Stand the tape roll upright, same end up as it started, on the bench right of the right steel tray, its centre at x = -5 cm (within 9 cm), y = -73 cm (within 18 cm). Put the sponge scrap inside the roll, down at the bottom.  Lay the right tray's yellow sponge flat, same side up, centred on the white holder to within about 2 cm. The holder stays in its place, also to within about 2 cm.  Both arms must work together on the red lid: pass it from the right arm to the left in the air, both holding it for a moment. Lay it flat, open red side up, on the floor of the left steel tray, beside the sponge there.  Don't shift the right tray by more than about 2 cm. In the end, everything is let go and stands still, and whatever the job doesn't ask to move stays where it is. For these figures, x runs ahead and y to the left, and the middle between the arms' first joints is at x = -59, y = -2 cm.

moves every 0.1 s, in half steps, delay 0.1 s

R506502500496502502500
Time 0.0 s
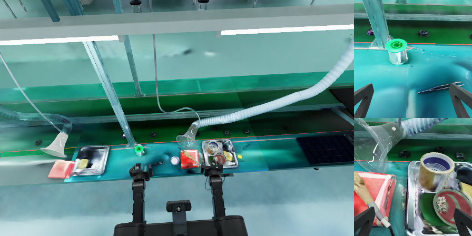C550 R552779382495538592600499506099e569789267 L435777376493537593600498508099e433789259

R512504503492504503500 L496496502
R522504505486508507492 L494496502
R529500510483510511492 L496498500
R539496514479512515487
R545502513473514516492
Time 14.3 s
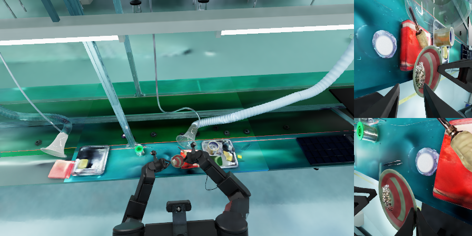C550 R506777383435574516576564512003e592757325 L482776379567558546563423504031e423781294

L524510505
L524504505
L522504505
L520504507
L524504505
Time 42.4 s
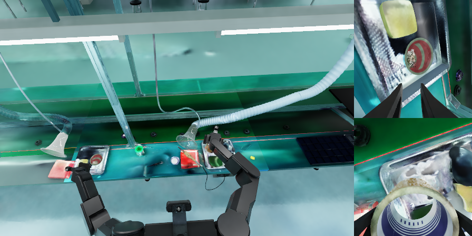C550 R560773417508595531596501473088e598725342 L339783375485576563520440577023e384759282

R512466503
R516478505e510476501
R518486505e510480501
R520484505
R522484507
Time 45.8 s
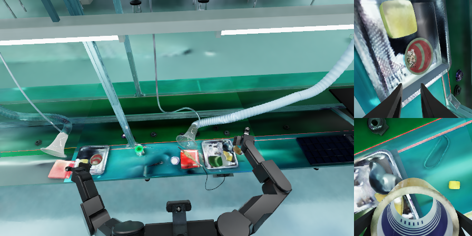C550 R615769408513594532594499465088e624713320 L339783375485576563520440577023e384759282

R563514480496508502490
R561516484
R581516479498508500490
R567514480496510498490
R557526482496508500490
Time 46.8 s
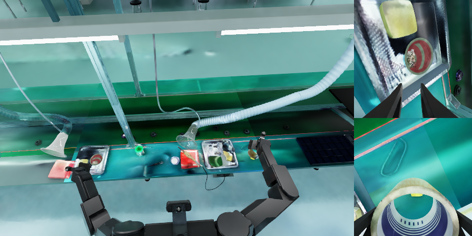C550 R640777403516594531591498460088e628713314 L339783375485576563520440577023e384759282

R501564490496502502490
R486550499
R482542501
R490536501e490528507
R492538498e490528505
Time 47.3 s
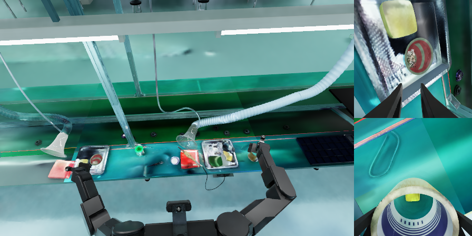C550 R641785403516594531591497459088e627716314 L339783375485576563520440577023e384759282

R490538497
R488528497
R490526497
R492528500
R494532498
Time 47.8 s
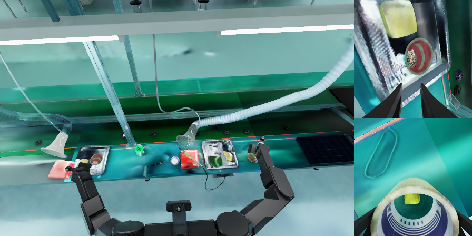C550 R642788402517594530591497459088e626719315 L339783375485576563520440577023e384759282

R492532498
R490526497
R488520497
R488518499
R486518499
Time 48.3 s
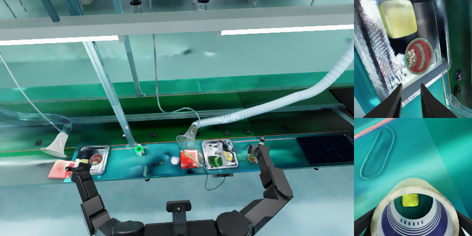C550 R642790402517594530591497459088e626720315 L339783375485576563520440577023e384759282

R486518499
R486516499
R490512499
R496506498
R502504498
hold
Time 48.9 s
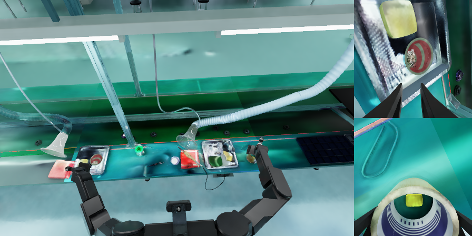C550 R640792403515594529591498459088e625720316 L339783375485576563520440577023e384759282

hold
hold
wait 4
R498502498498500500514
R498502498498500500513
R498500500500500500511
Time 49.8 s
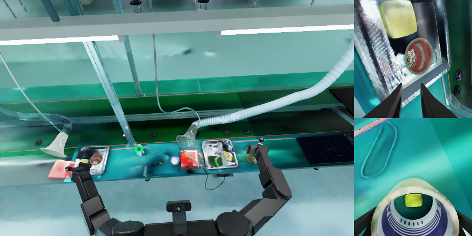C550 R641792402515594529591498459098e625721316 L339783375485576563520440577023e384759282

hold
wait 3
R511488521512500495500
R521480541525500490500
R523468550529500488500
R523458554531500486500
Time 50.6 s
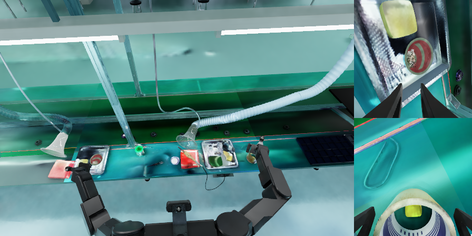C550 R644789408521589541591498459099e625721316 L339783375485576563520440577023e384759282

R506460526518500493500
R490468497
R471456478
R468444462
R452460459496492502489
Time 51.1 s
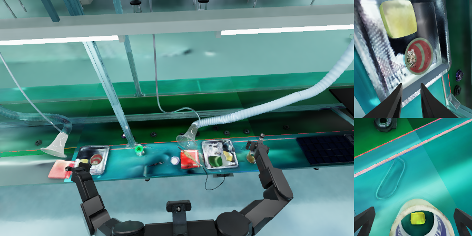C550 R641781408524585547591498458099e627720313 L339783375485576563520440577023e384759282

R432476468494488506489
R423488475492488505494
R422498473490488505489
R433496474490490503489e503508490
R432500470490490503494e500512494
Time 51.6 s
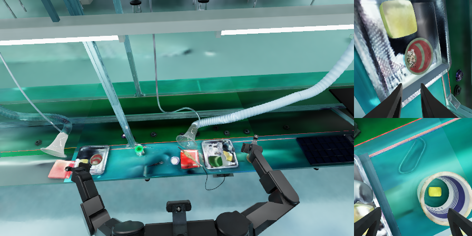C550 R623779401517590541594498465076e630718309 L339783375485576563520440577023e384759282

R455500483496494504500
R446500493496490504489
R436506492492492503488
R414510495490488505493
R434508500494488504500
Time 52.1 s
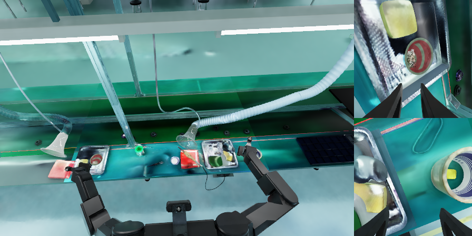C550 R611782396512594533595499469063e629720310 L339783375485576563520440577023e384759282

R443510508496490504490
R447512511494494502490
R433520514492492503495
R447514511496492504500
R481514513
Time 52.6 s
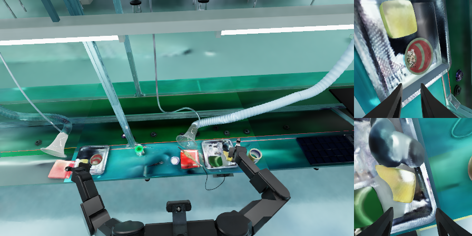C550 R596787397506596528597501477053e624724316 L339783375485576563520440577023e384759282

R497520514500500498500
R497528512
R489526511498498500500
R493518510
R502516506e492516503
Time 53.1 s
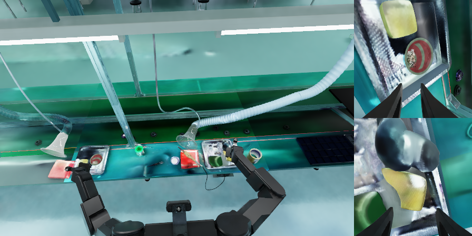C550 R595791399506596528597501477053e621727318 L339783375485576563520440577023e384759282

R502516504e492518501
R498520502
R500516506
R504512506
R502508504
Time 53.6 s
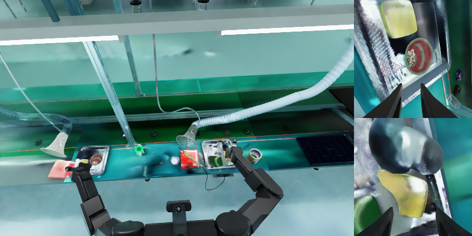C550 R595795400507596527597500477053e620729319 L339783375485576563520440577023e384759282

R502502504
R500500504
hold
R498500504
R498500504
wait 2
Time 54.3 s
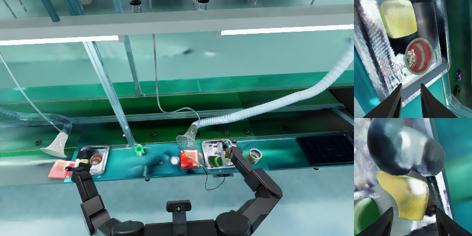C550 R595796400507596527597500477053e620730319 L339783375485576563520440577023e384759282

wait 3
R496508496
R493516492498498500500
R491522487
R493522490
R495516492
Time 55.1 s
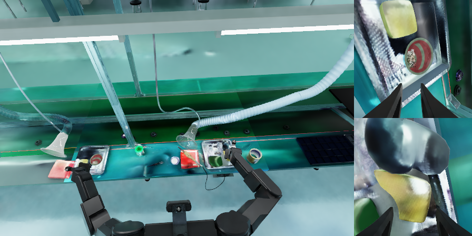C550 R595798399507596527597500477053e619731319 L339783375485576563520440577023e384759282

R497514492
R496512494
R496514494
R496516496
R498516498
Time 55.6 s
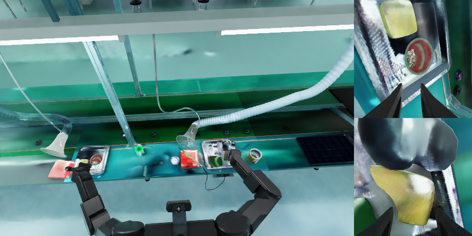C550 R594801398507596527598500478053e619733318 L339783375485576563520440577023e384759282

R500514496
R500510496
R500504498
R498502498
hold
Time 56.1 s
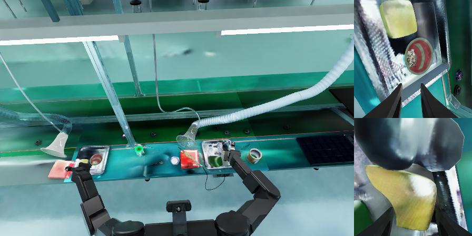C550 R594803398507596527597499478053e619733318 L339783375485576563520440577023e384759282

hold
R498502498500498500490
R498502498500498500490
R500502498500500500494
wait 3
R500500500500500500485
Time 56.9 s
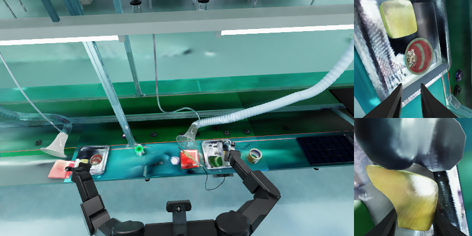C550 R594803398507596527598499478043e619733318 L339783375485576563520440577023e384759282

R500500500500500500485
R502498500500500500488
R502498500500500500490
R502500500500500500490
R502500500500500500490
R500492492
R501484484
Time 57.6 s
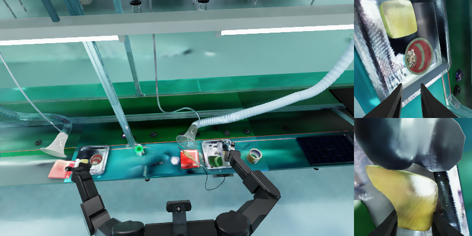C550 R593803397506596527598500479039e619733318 L339783375485576563520440577023e384759282

R495466484
R501450488
R498436496
R494432502
R495436510506498498490
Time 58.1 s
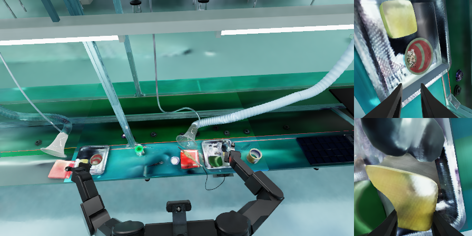C550 R591795393505597524598500478039e621731316 L339783375485576563520440577023e384759282

R501448508506498498490
R504468506
R508478506
R510484507
R510484507
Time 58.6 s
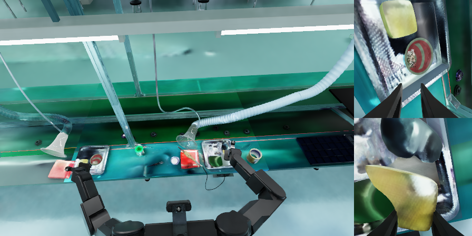C550 R590791393505597526598501479039e622728316 L339783375485576563520440577023e384759282

R510484507
R508488504
R504494502
hold
hold
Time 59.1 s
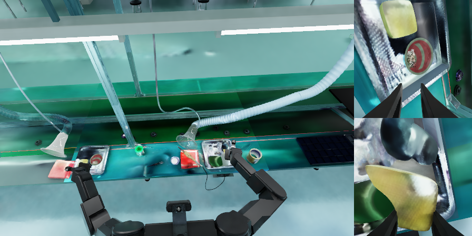C550 R591789394505596527598500479039e623727316 L339783375485576563520440577023e384759282

R486494497
R472492494
R442488490
R423488485
R425494489500492504490
R416494491500492504490
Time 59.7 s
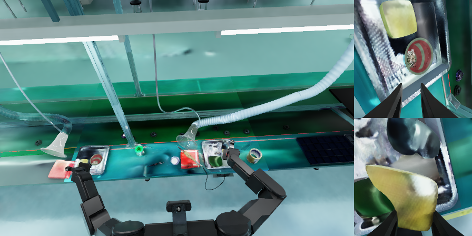C550 R583785392507596528597500477039e621727318 L339783375485576563520440577023e384759282

R423492487
R405488488500492502490
R422494491500490504490
R426496491500492504490
R427496489
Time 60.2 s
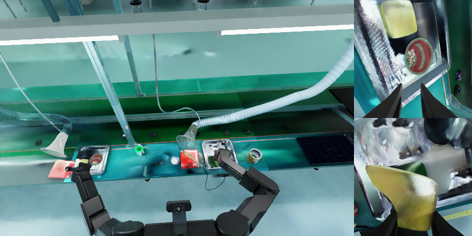C550 R570783389508596527597499476039e615728326 L339783375485576563520440577023e384759282

R402492492500494502490e452492555
R418496493500492502490e461488546
R428494494500492500490
R426500493
R402498494498492502490
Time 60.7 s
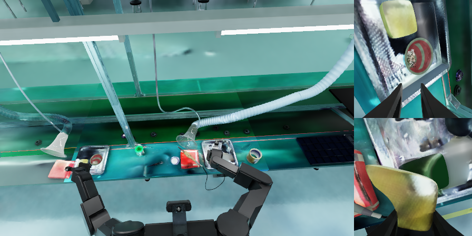C550 R554781388508596527597499476039e607727334 L339783375485576563520440577023e384759282

R420498495498492504490
R432498498
R428502498
R404502500
R424502501500494500490e441492538
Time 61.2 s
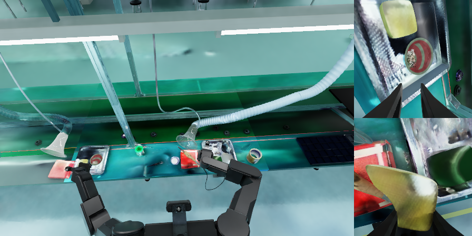C550 R538780387505596527598501478039e596727342 L339783375485576563520440577023e384759282

R438504502e446490533
R436504504
R411504507
R426504501
R438502504
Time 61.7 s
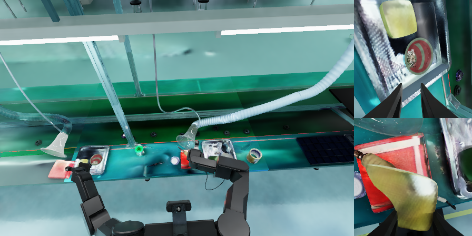C550 R522780387505596527598501480039e580727350 L339783375485576563520440577023e384759282

R438504504
R414504505
R426512493496496502490
R438520496
R436526494
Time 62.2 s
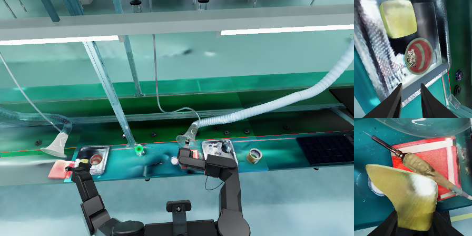C550 R510778389505596529598500480039e567728353 L339783375485576563520440577023e384759282

R414524495
R427520489494496502490
R444532495
R448548497
R430558492
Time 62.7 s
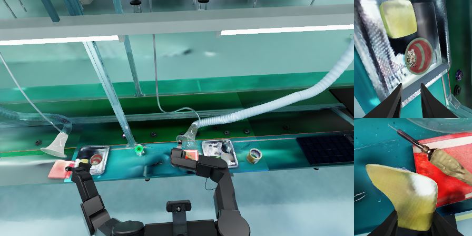C550 R497783391507595529598500479039e555733353 L339783375485576563520440577023e384759282

R431566486e433544482
R456568493e453544479
R482556493
R495552492494504500490
R489544491
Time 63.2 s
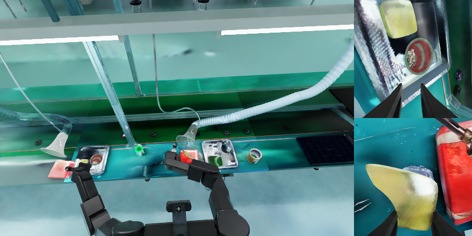C550 R489795391506596528598499480039e547741349 L339783375485576563520440577023e384759282

R489540489
R493536488
R495530492
R495526492
R495524492
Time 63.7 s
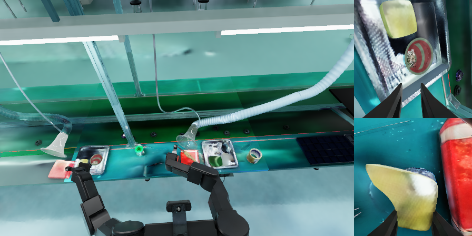C550 R490800392506596528598500480039e547746347 L339783375485576563520440577023e384759282

R497522492
R499522492
R502524492
R502522492
R499516492
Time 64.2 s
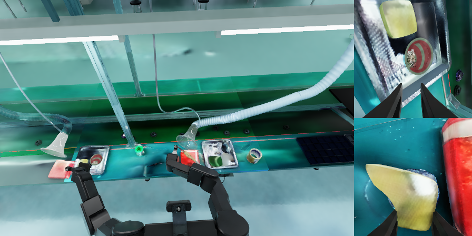C550 R490803392505596528598500481039e547748346 L339783375485576563520440577023e384759282

R498512494
R497512492
R497512492
R497512492
R496510494
R498506496
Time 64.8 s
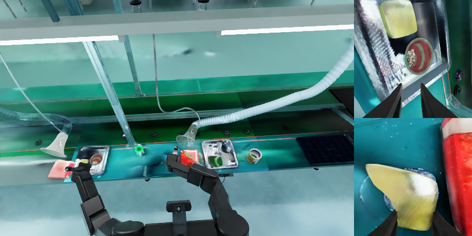C550 R491804391506596527598500480039e547748345 L339783375485576563520440577023e384759282

R498502498
R496502496
R496502498
R496502498
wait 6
R498500498500500502516
R498500498500500502516
R498500498500498500512
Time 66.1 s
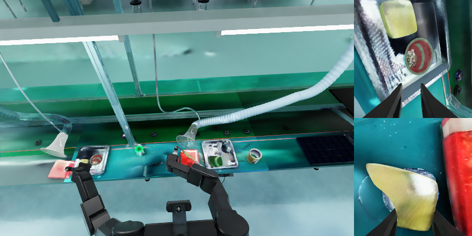C550 R491804391506596527598500479051e547749345 L339783375485576563520440577023e384759282

hold
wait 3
R506492494
R511486491
R511472491506496498500
R516460497512494497500
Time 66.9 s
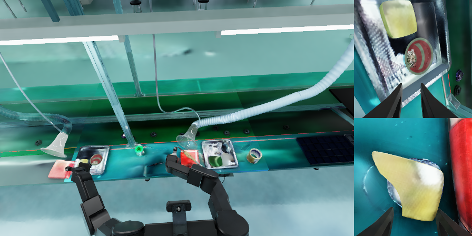C550 R489803387504596526598501481052e548748345 L339783375485576563520440577023e384759282

R516452495516488497500
R512440497518484497500
R513438489520480499500
R513438483522476499500
R513448479518478499500
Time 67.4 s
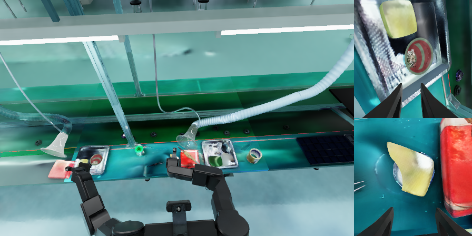C550 R490793382501592538600501495052e553744348 L339783375485576563520440577023e384759282

R511452483516480499500
R509460491512486499500
R512468495510492499500
R514478505508496499500
R513486509
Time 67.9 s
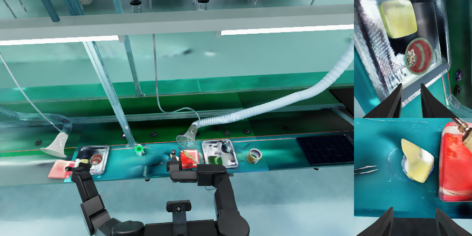C550 R490786377496589545600501507052e558740350 L339783375485576563520440577023e384759282

R515492513
R515492513
R515492513
R511492511
R504494506
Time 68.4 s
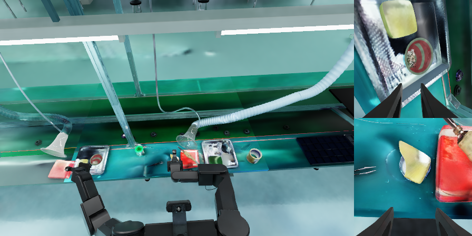C550 R492785379497589546600500506052e559739350 L339783375485576563520440577023e384759282

hold
hold
hold
hold
hold
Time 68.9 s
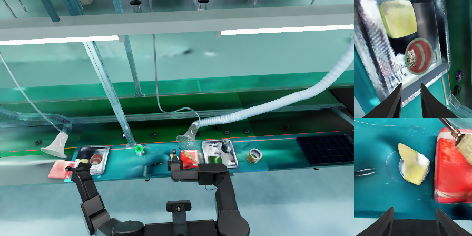C550 R492785379497588547600500506052e559739350 L339783375485576563520440577023e384759282

hold
hold
hold
hold
hold
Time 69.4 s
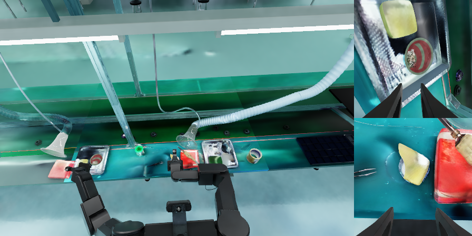C550 R492785379497588547600500506052e559739350 L339783375485576563520440577023e384759282

hold
hold
hold
hold
hold
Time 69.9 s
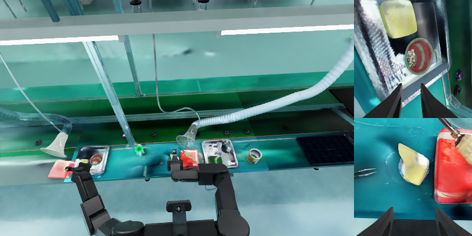C550 R492785379497588547600500506052e559739350 L339783375485576563520440577023e384759282

done
